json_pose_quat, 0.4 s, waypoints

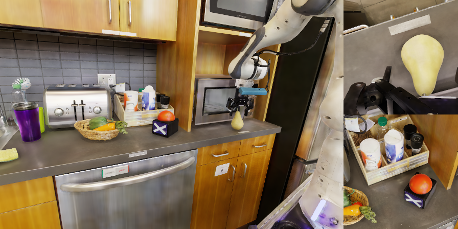R 494 -273 77, 3 -2 -100, 51 86 0, 87. Camera -50 658 367, 74 -60 -29, -62 -79 5
{"arm": {"position": [0.494, -0.273, 0.077], "rotation": [0.017, 0.266, 0.964, -0.005], "gripper": 0.087}}

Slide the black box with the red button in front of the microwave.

{"arm": {"position": [0.449, -0.203, 0.124]}}
